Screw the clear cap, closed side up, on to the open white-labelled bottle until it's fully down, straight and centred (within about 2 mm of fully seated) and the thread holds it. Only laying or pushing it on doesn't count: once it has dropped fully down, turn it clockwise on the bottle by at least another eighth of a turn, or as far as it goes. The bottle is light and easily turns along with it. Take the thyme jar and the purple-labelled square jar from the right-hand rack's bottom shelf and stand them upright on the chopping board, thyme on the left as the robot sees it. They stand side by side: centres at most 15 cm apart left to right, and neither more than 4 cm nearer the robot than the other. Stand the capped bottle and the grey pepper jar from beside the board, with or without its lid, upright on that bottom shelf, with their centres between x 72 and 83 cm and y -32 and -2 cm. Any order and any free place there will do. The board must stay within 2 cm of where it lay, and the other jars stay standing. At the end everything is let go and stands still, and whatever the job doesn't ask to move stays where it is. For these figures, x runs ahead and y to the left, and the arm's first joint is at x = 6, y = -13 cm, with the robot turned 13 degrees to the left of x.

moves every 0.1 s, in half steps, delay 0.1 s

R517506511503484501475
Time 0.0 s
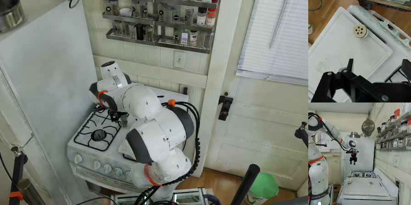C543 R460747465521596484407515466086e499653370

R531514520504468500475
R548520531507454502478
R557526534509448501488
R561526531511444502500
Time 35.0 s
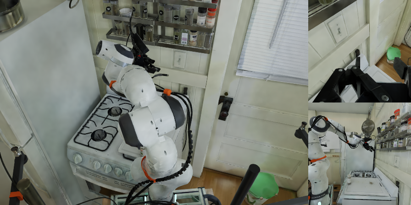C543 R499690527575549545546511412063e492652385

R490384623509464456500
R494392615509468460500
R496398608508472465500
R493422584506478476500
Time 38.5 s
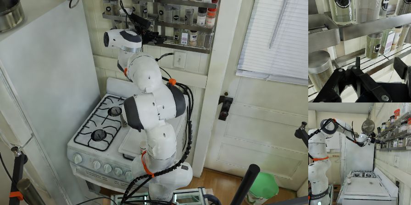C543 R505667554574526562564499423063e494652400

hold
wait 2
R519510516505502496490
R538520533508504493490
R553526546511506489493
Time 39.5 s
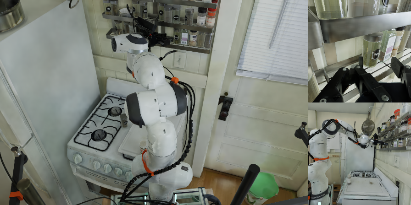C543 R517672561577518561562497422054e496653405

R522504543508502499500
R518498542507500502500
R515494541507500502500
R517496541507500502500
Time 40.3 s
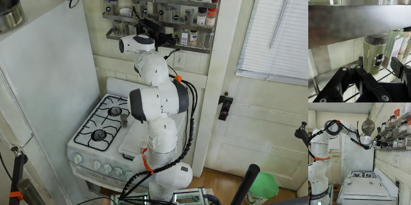C543 R523674565578517561562497421054e498654409

R509498535507500502500
R511498536507502502500
R508496533507502502500
R503496531507500502500
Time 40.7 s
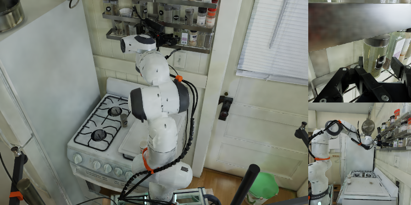C543 R525675567578517560562497421054e498654410

R500496528507500502500
R498496524507500502500
R498494524507500502500
R498494524507500502500
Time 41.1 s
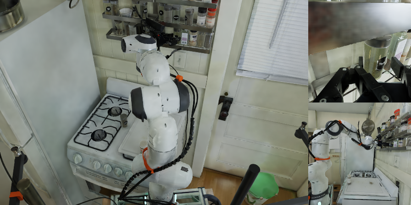C543 R525674567578516561562498421054e499655412

R499498522
R497500516
R497500510
R495498504
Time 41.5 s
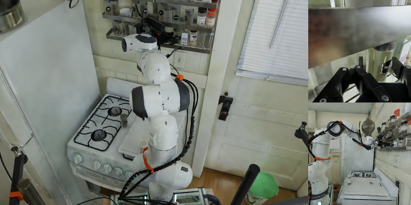C543 R526674570578516561562500421054e499655414

R495498498
R496498495
R498498494
R500500494
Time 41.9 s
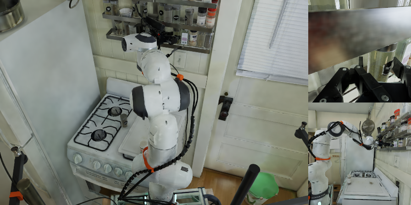C543 R525674571577516562562500422054e499655414

R500500494
R502500493
R502500493
R502500493
R502500493
R502500493497502499460
R502500493498502501460
R500500496498502501460
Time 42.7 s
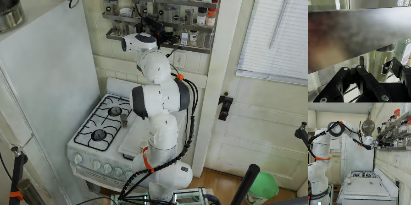C543 R525674571578515561562500421043e499655414

R500500496498500501460
R500500496498500501460
R500500496498500501460
hold
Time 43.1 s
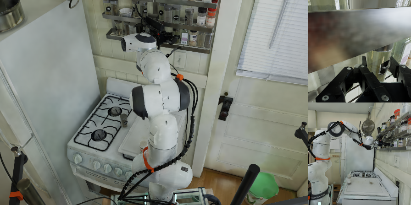C543 R525674570578515561562500421043e499655414

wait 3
R499488498
R500474500
R497466497
R493464494
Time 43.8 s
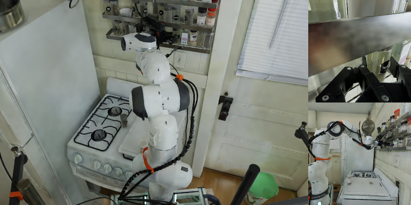C543 R525672569578516561562500421043e499655413

R489474489
R485484482
R481492473
R478498463
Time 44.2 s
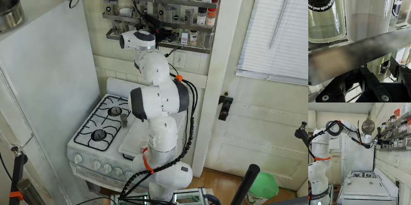C543 R523669567578516561562500421043e498654410

R476500451
R474500441
R473500433
R475500433
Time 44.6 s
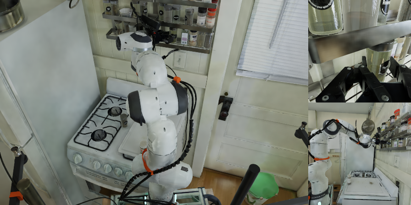C543 R519669560578517561562499421043e496653404

R481500443
R484500451
R485500459
R487502464
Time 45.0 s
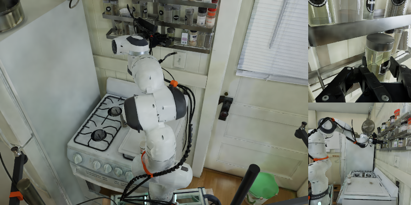C543 R516668552578517561562499421043e494652397

R487502471
R489500476
R489500481
R489498483
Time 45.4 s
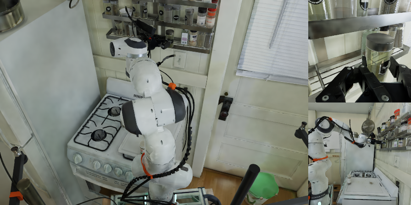C543 R514669548578517561562498421043e493652393

R489498483
R490498485
R492498490
R494498496
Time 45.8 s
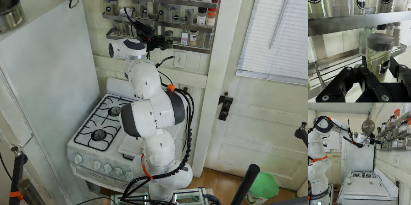C543 R513669546578516561562498421043e493652391

R494498500
R494498502
R494498502
R497498503
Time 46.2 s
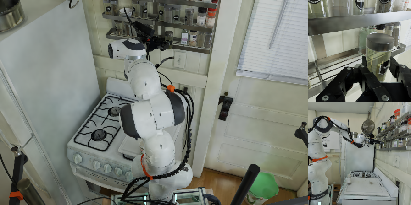C543 R513669545578516561562499421043e493652390

hold
hold
hold
hold
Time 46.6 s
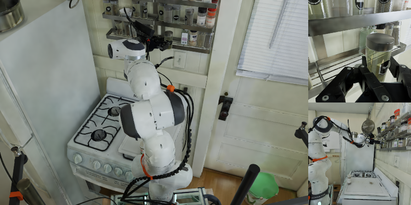C543 R513669545578516561562500421043e492652390

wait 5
R494526496
R488556490
R483582483
R487574481
R488576479499498498490
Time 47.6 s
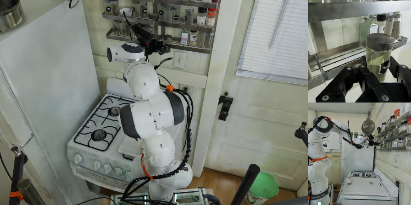C543 R510677544578518560561500421043e492652390

R489576476
R486584473501496497490
R489566476500496496490
R488568474500496496490
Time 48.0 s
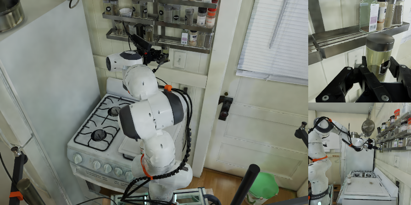C543 R508689542577519561562500421043e491652390

R488572473503496497490
R487582471503496497490
R488566474
R488568474
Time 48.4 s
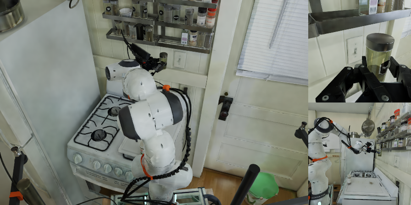C543 R506701538577519561563500422043e491652390

R486570475501496497490
R484582474
R488568479
R489572481
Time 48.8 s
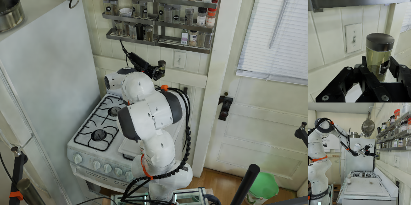C543 R504711535576519562563501422043e490652390

R487576481501496497490
R483586478
R487570483
R487572481499496498490
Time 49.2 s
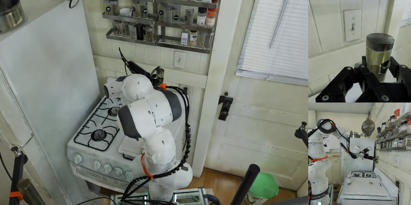C543 R502723532576520562564500423043e490652393

R485576482
R483586478501494497490
R486570484501494497490
R486574484
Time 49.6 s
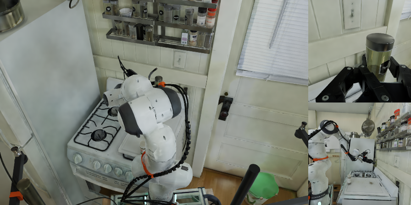C543 R499734529575520563564500424043e490652397

R485578482
R482588479
R484572485499496498490
R484576485
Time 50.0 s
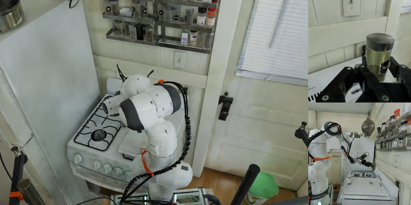C543 R497745526575520563565500424043e491653403

R484578485500494500490
R480588482500494500490
R484574485
R484578485
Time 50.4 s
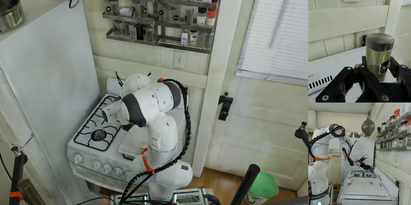C543 R495756523574521564565500424043e492655411

R484582485
R480588482
R481596484500494500490e491534574
R484594485500494500490e488536571
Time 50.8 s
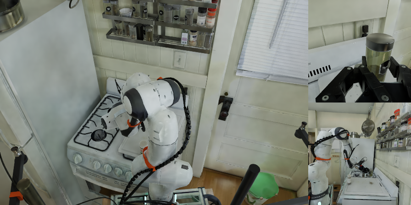C543 R493768520574521564566500425043e492659420

R488582490
R494556496
R497546503
R498538507
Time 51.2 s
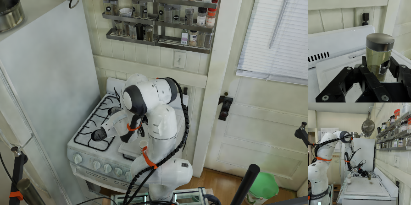C543 R492778518573521565567500426043e490663428

R499536509
R497534510
R496530508
R496526508
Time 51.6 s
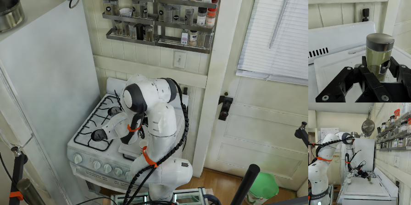C543 R492782518573521565567500425043e490665432

R498524507
R498524507
R498526507
R498522507
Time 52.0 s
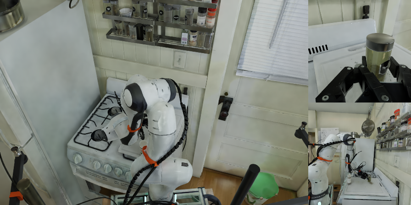C543 R491785518573521565567500425043e490667435

R498516507
R498510507
R498506507
R500504504
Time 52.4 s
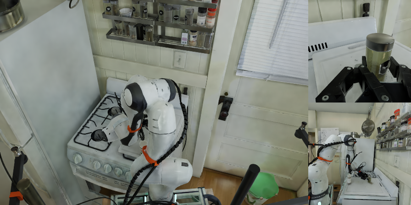C543 R491786519573521565567500426043e490668436

R500504504
R501504502
hold
hold
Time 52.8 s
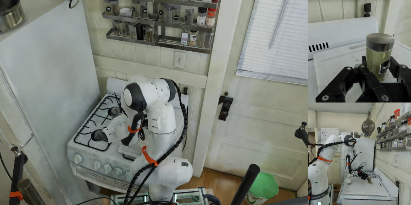C543 R491786519572520566567500426043e490668437

hold
hold
R500502500498500501521
R500502500498500501521
R500502500498500501521
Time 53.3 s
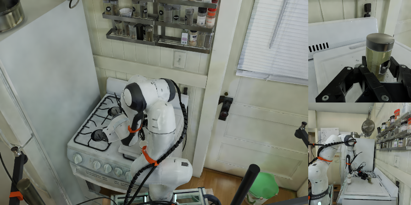C543 R491786519572520566567500426049e490668437

R500502500498500501515
R500502500498500501506
hold
hold
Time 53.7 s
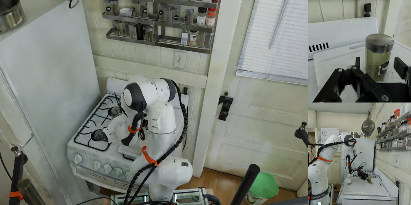C543 R491787519572521566568500426063e490668437

hold
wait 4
R484496485
R467490468
R453476447
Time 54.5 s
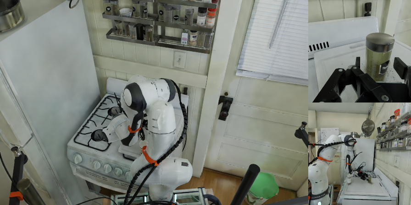C543 R490787519572521566568500427063e489668436

R445464427498504501500
R456454429
R465428413499506498500
R474408396499510498500
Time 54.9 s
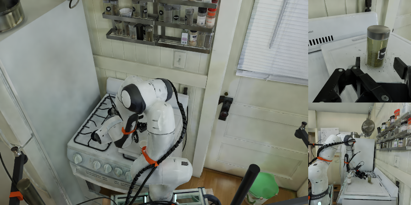C543 R481785511572525565567501426063e487665431

R477388381497512499500
R474378373498510501500
R475376370497510503500
R478380367497510503500
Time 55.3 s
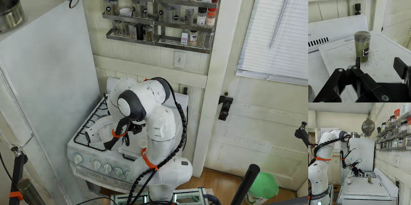C543 R474773495576530558561501421063e485658415

R484404376499508503500
R486430383499508503500
R489454391497508503500
R491482395497508503500
